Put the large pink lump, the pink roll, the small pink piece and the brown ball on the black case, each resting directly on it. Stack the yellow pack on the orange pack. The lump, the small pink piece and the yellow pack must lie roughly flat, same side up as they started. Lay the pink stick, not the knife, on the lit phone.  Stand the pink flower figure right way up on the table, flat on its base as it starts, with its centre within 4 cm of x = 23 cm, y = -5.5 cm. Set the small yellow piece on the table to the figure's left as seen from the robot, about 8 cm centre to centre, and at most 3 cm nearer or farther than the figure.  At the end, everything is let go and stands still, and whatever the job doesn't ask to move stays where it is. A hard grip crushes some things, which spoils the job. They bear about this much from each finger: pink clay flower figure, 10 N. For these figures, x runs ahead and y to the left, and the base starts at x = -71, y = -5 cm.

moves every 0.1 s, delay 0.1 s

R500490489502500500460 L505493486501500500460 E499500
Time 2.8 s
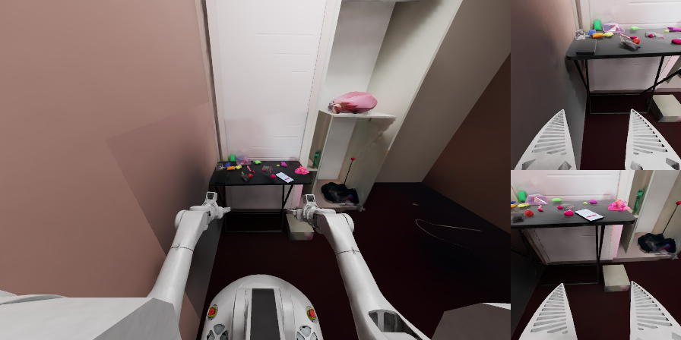C530 R567662410499565576600503499119e556601261 L446656414495565576600507501119e441600264 E500530

R500480478503500500460 L510487471502501499460
R500475465504501499461 L516484454502502499463
R500471460505502499485 L520481444503502499487
R499473460504501499493 L521481441503502499495
R500476462 L518483441503501499500
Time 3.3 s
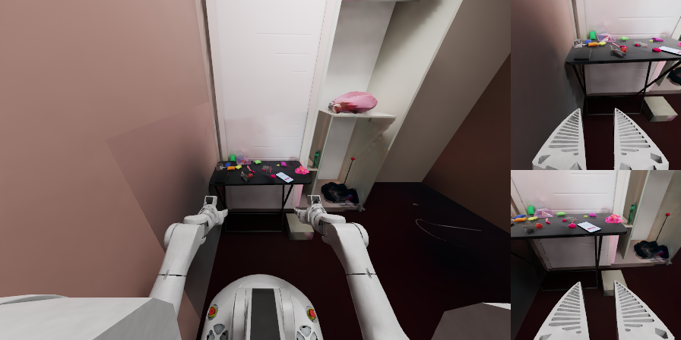C530 R566649399500558581600503498059e555602247 L452645397498560580600505499061e442602247 E500530

R500481468 L515485447
R501483473 L513486453
R501491485 L511488461
R500499494 L509490467499499499500
R500502498 L504496480
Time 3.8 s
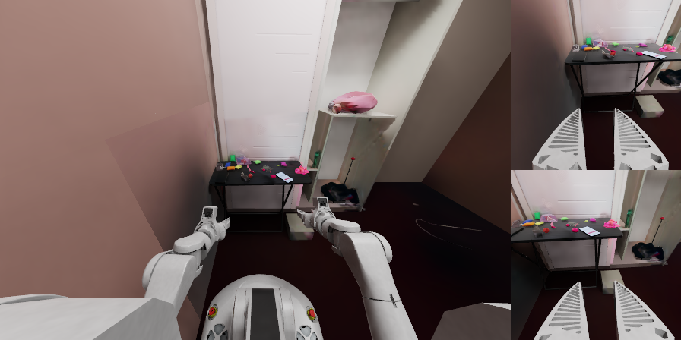C530 R566640387501558582600503498059e554602237 L459636375499558581600504498061e444600225 E500530

R501501498 L501501492
L500502498
L500501498
hold
hold
hold
